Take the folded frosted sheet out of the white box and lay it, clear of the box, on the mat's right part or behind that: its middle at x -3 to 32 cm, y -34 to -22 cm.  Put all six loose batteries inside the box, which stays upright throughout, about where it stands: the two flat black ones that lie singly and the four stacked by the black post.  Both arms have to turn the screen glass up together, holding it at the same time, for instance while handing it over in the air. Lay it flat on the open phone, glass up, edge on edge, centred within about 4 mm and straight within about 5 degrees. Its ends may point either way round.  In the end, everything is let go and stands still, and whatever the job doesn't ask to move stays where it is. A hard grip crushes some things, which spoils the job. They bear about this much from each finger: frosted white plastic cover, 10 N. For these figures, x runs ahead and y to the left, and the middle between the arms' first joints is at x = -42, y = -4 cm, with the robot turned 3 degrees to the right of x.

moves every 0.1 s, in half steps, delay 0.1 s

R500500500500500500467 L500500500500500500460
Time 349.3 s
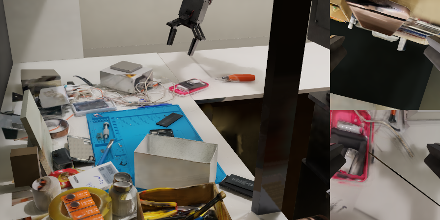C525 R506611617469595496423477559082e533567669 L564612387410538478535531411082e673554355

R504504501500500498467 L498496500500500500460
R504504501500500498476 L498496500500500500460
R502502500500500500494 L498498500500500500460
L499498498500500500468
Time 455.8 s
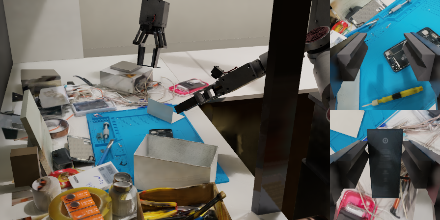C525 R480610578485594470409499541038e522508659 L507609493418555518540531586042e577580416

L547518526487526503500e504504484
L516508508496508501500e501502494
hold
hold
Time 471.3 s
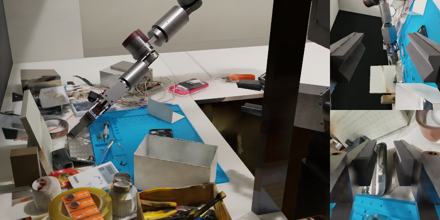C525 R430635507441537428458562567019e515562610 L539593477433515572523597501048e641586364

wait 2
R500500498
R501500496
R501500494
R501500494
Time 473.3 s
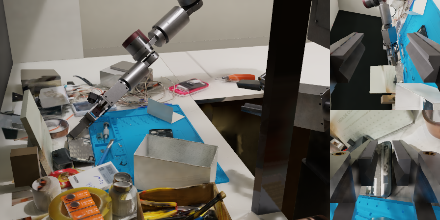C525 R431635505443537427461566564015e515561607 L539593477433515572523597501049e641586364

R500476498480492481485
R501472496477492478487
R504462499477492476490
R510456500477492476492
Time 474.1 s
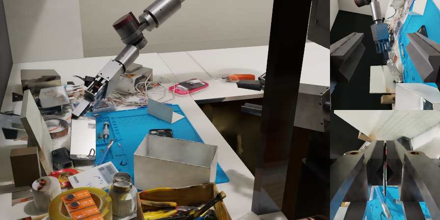C525 R436618505458531415475586544002e511550613 L539593477433515572523597501049e641586364

R504446524
R495480513
R497498503
hold
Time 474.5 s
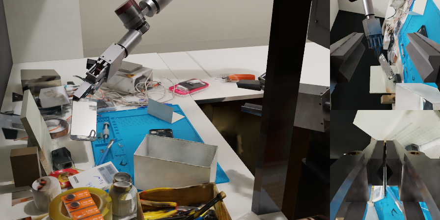C525 R436609509456531415475586544002e508542623 L539593477433515572523597501049e641586364

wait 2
R506502500499498498498e500502500
R522504495494494492498e500504500
R544508488488488489498e502510500
R566510486485484484498e502514500
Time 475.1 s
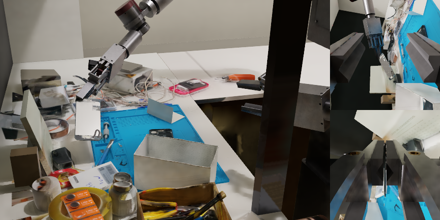C525 R441609508462529412477589539002e508544624 L539593477433515572523597501049e641586364

R584510486483480477498e503516503
R598508489480476474498e503520503
R608504496478474472498e505522503
R615498502479472470498e505522503
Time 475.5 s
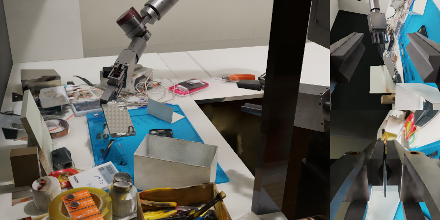C525 R458610505479522405487596525002e509547624 L539593477433515572523597501049e641586364

R615492510479472470498e505522503
R613488520481472468498e505522503
R605484526483474471498e505520503
R590482529484476475498e505518503
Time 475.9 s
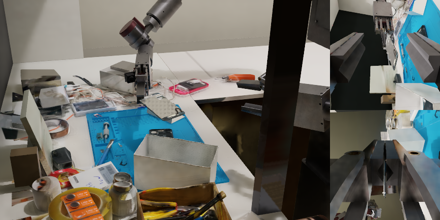C525 R482608508503509400506599509002e510551625 L539593477433515572523597501049e641586364

R576482527487480478498e506516501
R556486522492484483498e503510503
R532492514497490489498e501506502
R511498507e502502500
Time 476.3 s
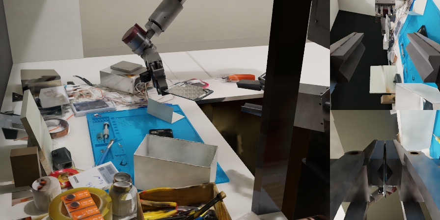C525 R496604513517499401520598503002e511554625 L539593477433515572523597501049e641586364

hold
hold
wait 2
L487508509e489512512
L456522534502500500500e456534534
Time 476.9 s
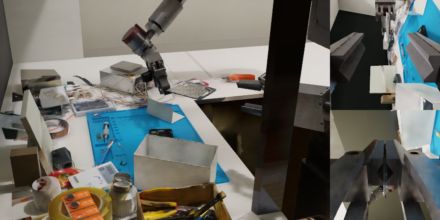C525 R496604513518499402521598503002e511554625 L539593477433516572523597501049e639587365

L423528567504500499500e418550562
L411520593e391550580
L419506599504504501500e394536578
L446494575501506504500e424518557
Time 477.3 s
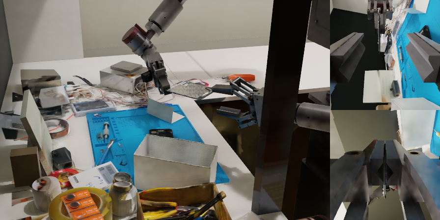C525 R496604513518499402521598503002e511554625 L522601493433516573524597501049e624594376

L477490535e465506526
L494494509
hold
hold
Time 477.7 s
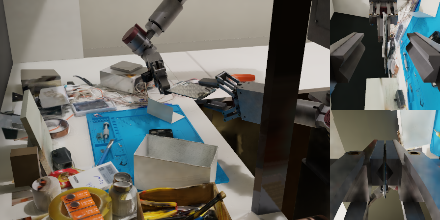C525 R496604513518499402521598503002e511554625 L519599497434514574523597501049e617596381

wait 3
L502500500498500501500
L502500500498500501465
L500500500500500502465
L500502500500500502476
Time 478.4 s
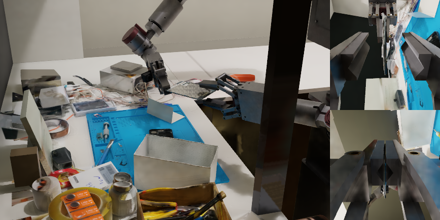C525 R496604513518499402521598503002e511554625 L519599498434514574522598501020e617596381

L500500500500500500494
hold
hold
hold
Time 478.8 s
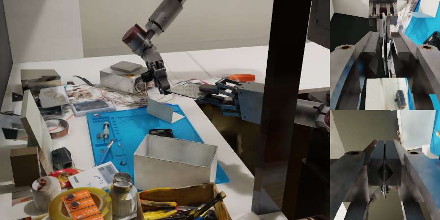C525 R496604513518499402521598503002e511554625 L519599498434514574522598501014e617596382

L500500500500500500486
L500500500500500500486
L500500500500500500495
hold
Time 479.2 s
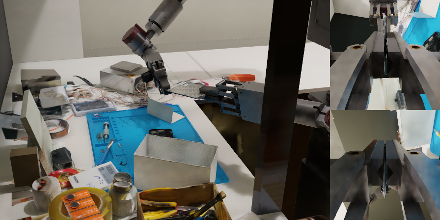C525 R497604513518499402521598503002e511554625 L519599498434514574522598501003e617596382

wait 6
R500500500500500502514
R500500500500500500510
R500500500500500500508
hold
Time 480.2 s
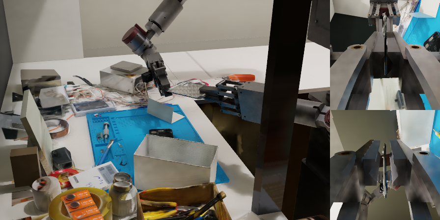C525 R497605513518499402520598503011e511554625 L520599498434514574522598501002e617596382

hold
hold
R500500510500500500519
R497500520500500500519
R497500522500500500512
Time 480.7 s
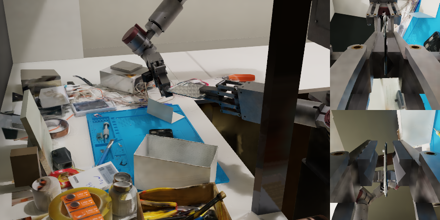C525 R497604514518499402520598503022e511554625 L520599498434514574522598501002e617596382

R495502521
R495502519
R498502516
R498500516500500500521
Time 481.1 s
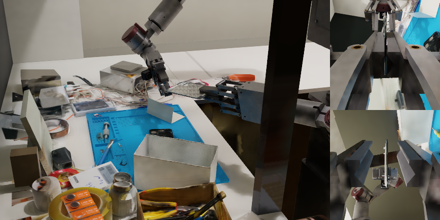C525 R496604518518499402520598503029e511554627 L520599498434514574522598501002e617596382

R497500514500500500521
R497502514500500500514
R497502512
R497502512
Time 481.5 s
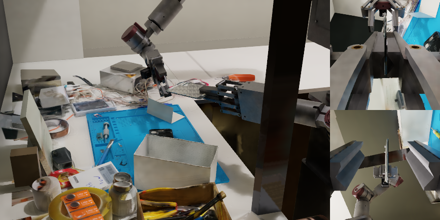C525 R495604521518498402521598502048e511554629 L520599498434514574522598501002e617596382

R498500510
R498500508
R500502508
R500502508
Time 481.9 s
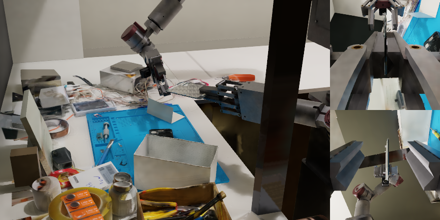C525 R495604522518498402521598502048e511554630 L520599498434514574522598501002e617596382

R499500506
R499500506
R499500506
R499500506
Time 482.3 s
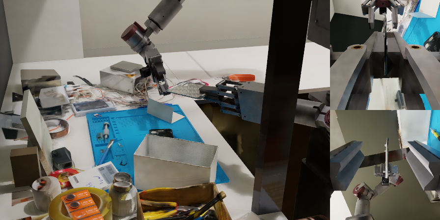C525 R495604523518498402521598502048e511554630 L520599498434514574522598501002e617596382

R499502506
R499502506
R499502506
R499500506
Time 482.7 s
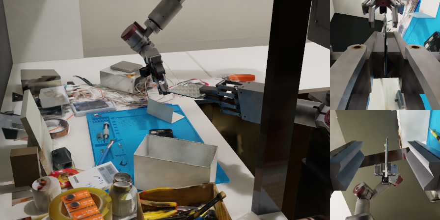C525 R495604525518498402521598502048e511554631 L520599498434514574522598501002e617596382

R501500504
R499500504e497494495
R499500506e498494493
hold
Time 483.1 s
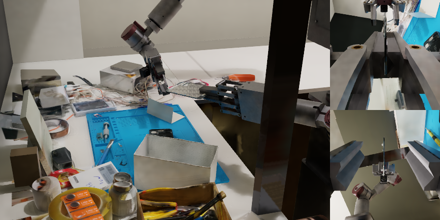C525 R494605527518500402521598503048e511553631 L520599498434514574522598501002e618596382

R500500500500500500527 L500500500529494468498
R500500500500500500527 L500500500558488434498
R500500500500500500518 L501500502567486424498
L501500502567486424498
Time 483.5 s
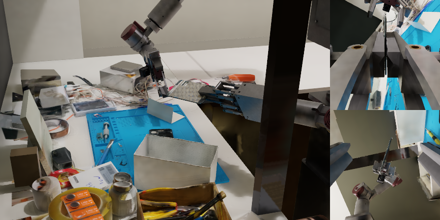C525 R494605527518500402521598503075e511553631 L519600498434515574555577533002e620598384

L501500502568486424498
L502500500568484424498
L501500502568486424498
L501498502568486424498
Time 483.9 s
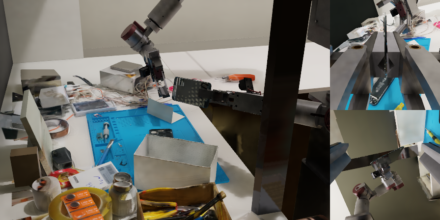C525 R494605527518500402521598503075e511553631 L519600498434515574575512565002e625602391

L502498500567486424498
L503498503567486424498
L501498502568486424498
L501498502568486424498
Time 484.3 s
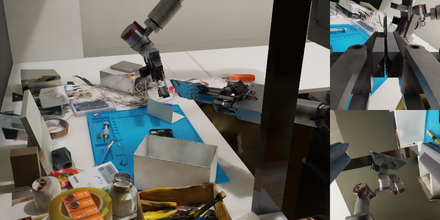C525 R494605527518500402521598503075e511553631 L519600498435515574558447562002e629604397

L501498502539492458498
L501498504511498490498
hold
hold
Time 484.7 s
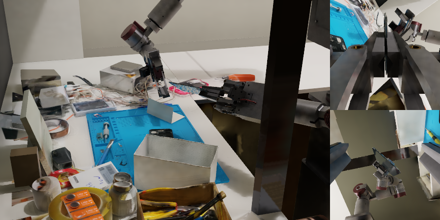C525 R494605527518500402521598503075e511553631 L520600498435514575538421549002e633606403

hold
R500498498501500504500e500494502
R505496489503498513500e495480503
R508492477508494527500e489460501
R514488470510490542500e485438502
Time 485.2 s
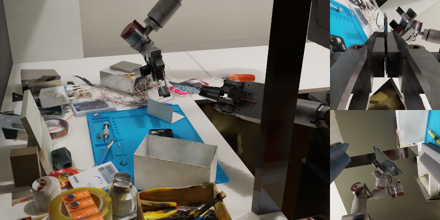C525 R496604524520503402511599505075e510548631 L520600498435514575538421549002e633606404

R513482472513488555500e486422505
R517480475514486566500e489408510
R515476483514482576500e496400516
R512474493513480582500e503398519
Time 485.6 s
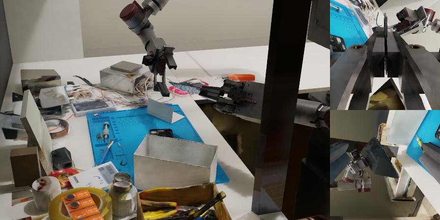C525 R499602519524521405471595513075e508534632 L520600498435514575538421549002e633606404

R507472504512478585500e513396524
R501468511512478585500e519400530
R496462516509478587500e527408533
R491460518506480582500e531418534
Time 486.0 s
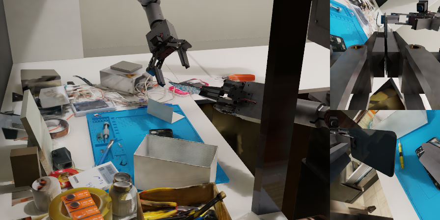C525 R501598520519543412419558511075e511515636 L520600498435514575538421549002e633606404

R489458518502482573500e531432531
R490460516501484560500e528448528
R493468513501488544500e523462522
R496478507501492527500e515478514
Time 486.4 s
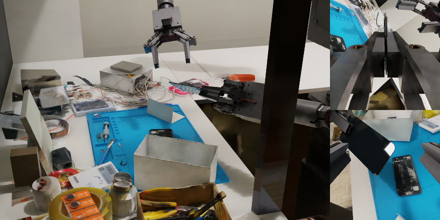C525 R500590524506552415400509499075e516502642 L520600498435514575538421549002e633606404

R497490503501498511500e507490506
hold
hold
hold
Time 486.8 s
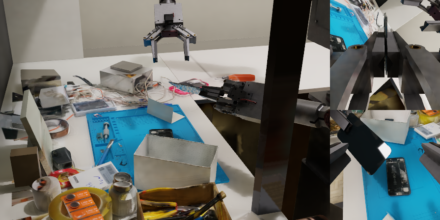C525 R499589525504553415400505498075e518499643 L520600498435514575538421549002e633606404

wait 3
R506502491500496506500e498498491
R521508472505488522500e498482467
R538512454513478540500e502462435
R551516445517468556500e511444408
R554518448518462566500e525436393
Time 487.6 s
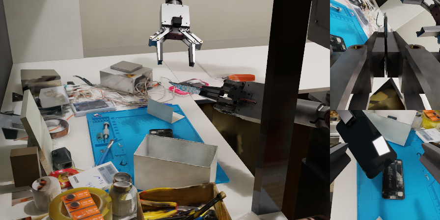C525 R504591519501558418402483487075e519494635 L520600498435514575538421549002e633606404

R550518459520462567500e538436390
R538514470519464565500e546442400
R527510484514472553500e545456420
R517504492508480535500e531472450
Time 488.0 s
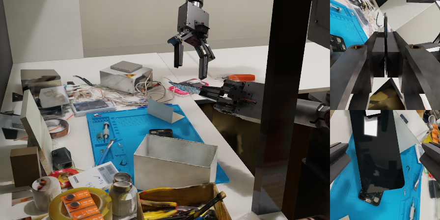C525 R513594511490567426429443458075e525483615 L520600498435514575538421549002e633606404

R509500496504490516500e514488479
R504500499
hold
hold
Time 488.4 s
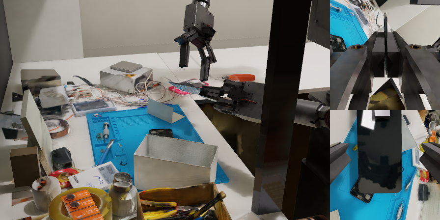C525 R514594511488567427435439454075e528481609 L520600498435514575538421549002e633606404

hold
R500516485e492514483
R501546461e477540453
R508556459500498498500e476548447
R511536480e487528470
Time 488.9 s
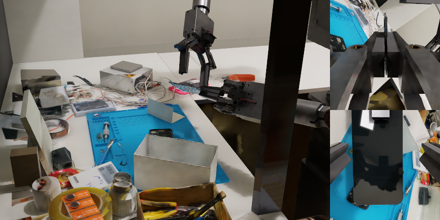C525 R514601505489567427435440454075e526484605 L520600498435514575538421549002e633606404

R505512495
hold
hold
hold
R500500500500500500481
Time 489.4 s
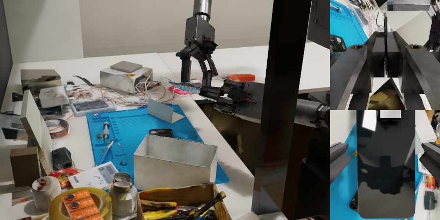C525 R515602504490568427435440454075e525487602 L520600498435514575538421549002e633606404

R500500500500500500481
R500500500500500500487
R500500500500500500493
R500500500500500500493
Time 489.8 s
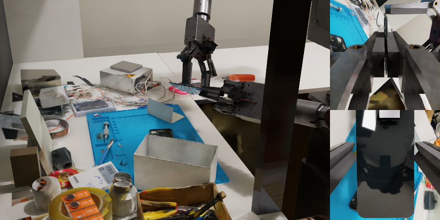C525 R514602504489568427435440454064e525487602 L520600498435515575538421549002e633606404

R500500500500500500493
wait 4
L500500500500500500516
L500500500500500500516
L500500500500500500513
hold
hold
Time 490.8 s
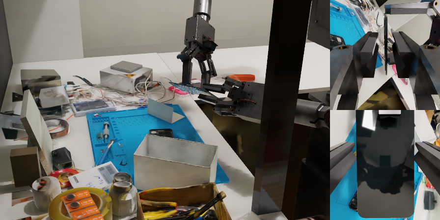C525 R515602504490568427435440454064e525487602 L520600498435515575538421549017e633606403

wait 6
L519496474e524496479
L557488430e561484437
L568490424e570478425
L539504460e540484456
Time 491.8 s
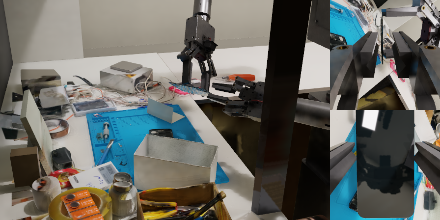C525 R515602504490568427435440454064e525487602 L528597488435514575539421548017e639604397

L511506490
hold
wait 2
R500502500e501500496
R501504494501500496490e502500492
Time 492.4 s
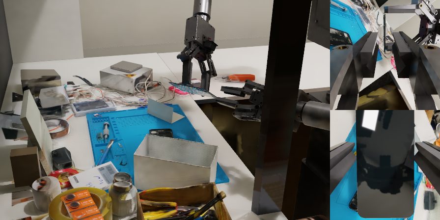C525 R515602504490567427435440454064e525487602 L530597487435514575538421548017e643603393

R504508491502502490490e501502488
R505512487504506484490e502506484
R504516483504508483490e501508478
R507520481505508479490e502510474
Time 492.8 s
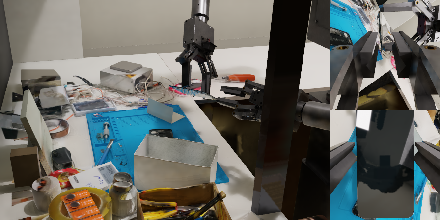C525 R515604501493569428428447455064e526488599 L530597487435514575538421548017e643603393

R506524483508510477490e503512470
R503528486510510476490e506512468
R503530488515512475490e506514467
R500532492517516475490e507514465
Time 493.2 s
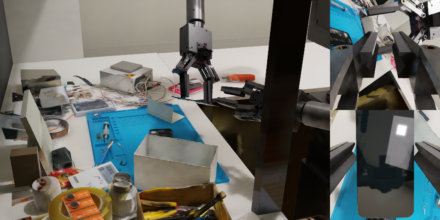C525 R515608498500574433417463459064e526490594 L530598487435514575538421548017e643603393

R499534496517514482490e506516467
R494534500519518480490e506518467
R490532506521518483490e508518467
R488530507522520485490e510516468
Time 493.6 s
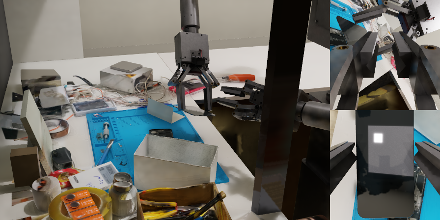C525 R514614497504582443407483469064e528493587 L530598487435514575538421548017e643603393

R485526509521520489490e510516469
R483522510519518490490e509516471
R481520510517520492490e508514475
R483516510516520496490e509512480
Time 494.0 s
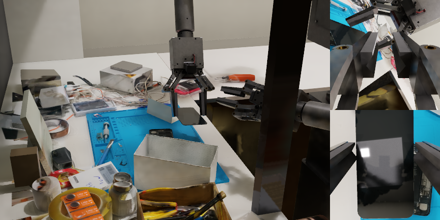C525 R510620499504589455401497485064e530496581 L530598487435514575538421548017e643603393

R485512509513514497490e508510484
R488508505509510498490e505508487
R493506504504506499490e504504493
R499504504e503500497
